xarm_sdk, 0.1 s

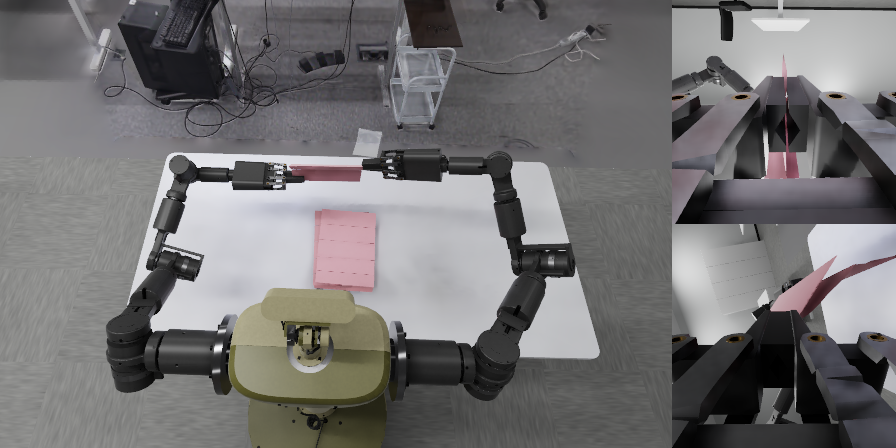R 525 -125 469, 20 93 -31, -24 -27 -93, 0. L 553 76 351, 2 -100 -1, 100 2 -1, 1. Camera -142 -41 1379, 46 0 -89, 4 -100 2
right.set_servo_cartesian([524.7, -125.2, 469.0, -108.6, 9.9, -15.2])
right.set_gripper_position(0)
left.set_servo_cartesian([552.8, 76.2, 350.8, -131.5, 88.9, 139.9])
left.set_gripper_position(11)

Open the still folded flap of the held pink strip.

right.set_servo_cartesian([523.7, -124.7, 467.7, -107.5, 1.1, -13.6])
left.set_servo_cartesian([550.1, 73.0, 354.9, -108.1, 89.3, 162.9])
left.set_gripper_position(0)
